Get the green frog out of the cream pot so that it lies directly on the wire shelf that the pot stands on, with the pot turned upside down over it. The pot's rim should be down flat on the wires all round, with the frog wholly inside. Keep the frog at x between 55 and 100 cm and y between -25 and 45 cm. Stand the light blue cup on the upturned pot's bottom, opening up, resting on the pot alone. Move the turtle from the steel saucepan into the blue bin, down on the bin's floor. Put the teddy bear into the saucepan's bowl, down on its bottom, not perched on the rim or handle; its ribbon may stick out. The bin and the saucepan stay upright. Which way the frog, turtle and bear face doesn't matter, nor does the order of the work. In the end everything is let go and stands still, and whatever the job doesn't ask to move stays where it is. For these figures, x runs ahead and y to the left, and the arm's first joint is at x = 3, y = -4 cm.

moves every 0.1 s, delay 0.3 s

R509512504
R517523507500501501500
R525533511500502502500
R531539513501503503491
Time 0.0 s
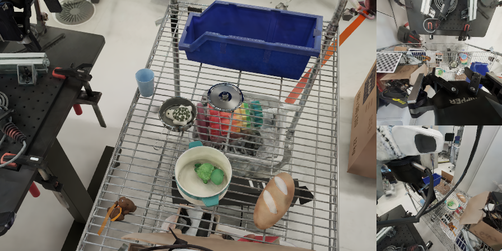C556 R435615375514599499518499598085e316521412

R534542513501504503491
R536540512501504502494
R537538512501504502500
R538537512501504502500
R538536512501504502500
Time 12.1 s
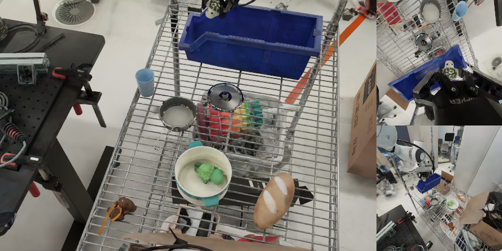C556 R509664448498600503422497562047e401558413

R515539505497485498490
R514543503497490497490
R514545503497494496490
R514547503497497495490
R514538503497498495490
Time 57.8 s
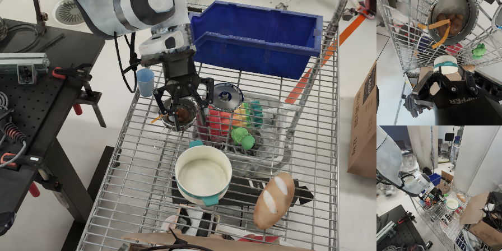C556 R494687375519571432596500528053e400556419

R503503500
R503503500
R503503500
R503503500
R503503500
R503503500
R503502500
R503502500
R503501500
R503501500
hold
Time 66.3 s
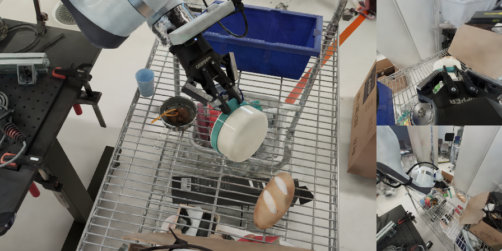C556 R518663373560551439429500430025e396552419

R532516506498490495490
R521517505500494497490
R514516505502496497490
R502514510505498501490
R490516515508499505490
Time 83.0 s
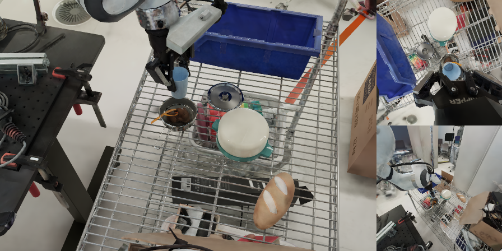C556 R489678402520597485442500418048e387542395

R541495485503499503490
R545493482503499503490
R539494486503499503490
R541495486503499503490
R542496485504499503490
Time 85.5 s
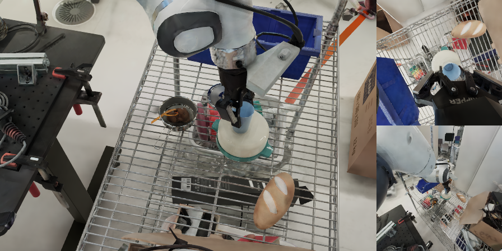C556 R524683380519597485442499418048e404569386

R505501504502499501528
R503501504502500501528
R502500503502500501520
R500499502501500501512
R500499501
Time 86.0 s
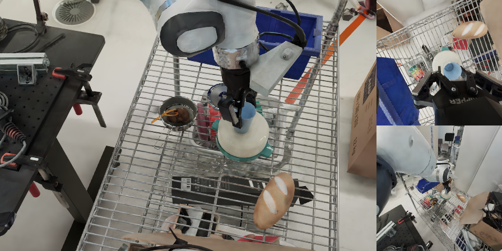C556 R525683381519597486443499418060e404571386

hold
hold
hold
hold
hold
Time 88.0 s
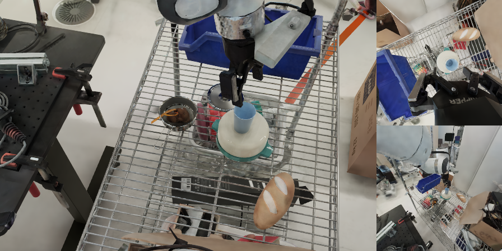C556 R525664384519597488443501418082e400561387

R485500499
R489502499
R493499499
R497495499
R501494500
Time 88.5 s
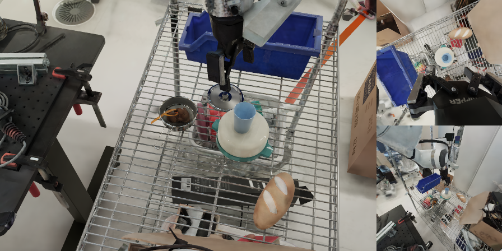C556 R518655385518598488443500418085e393552387

R502496500
R503498501
R502501501
R502502500
R502502500
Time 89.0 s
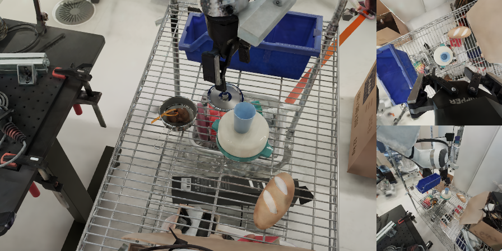C556 R516654384518598488443500418085e392550386

R502501499
R502501499
R502501499
R502501500
R502501500
R502501500
R502501500
R502501500
R502501500
R502501500
R502501500
R502501500
R502501500
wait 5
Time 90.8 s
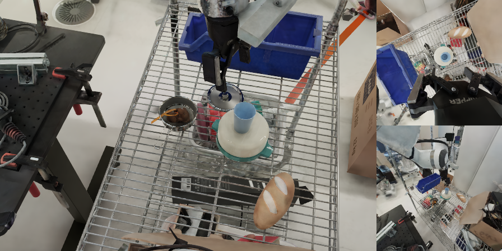C556 R517655384518598488443500418085e392550386

hold
hold
hold
hold
hold
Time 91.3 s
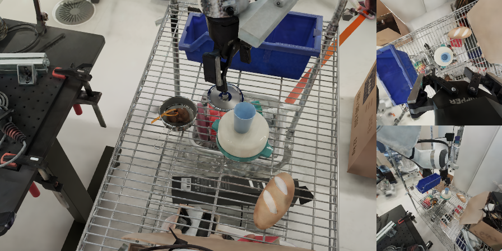C556 R517655384518598488443501418085e392551386

hold
hold
hold
hold
hold
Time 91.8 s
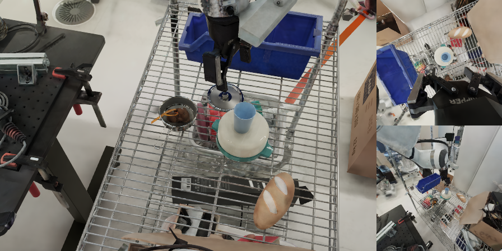C556 R517655385518598488443501418085e392551386

hold
hold
hold
hold
hold
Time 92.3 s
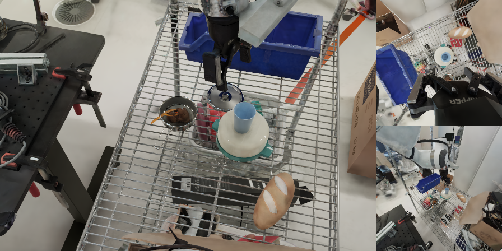C556 R517655385518598488443501418085e392551386

done
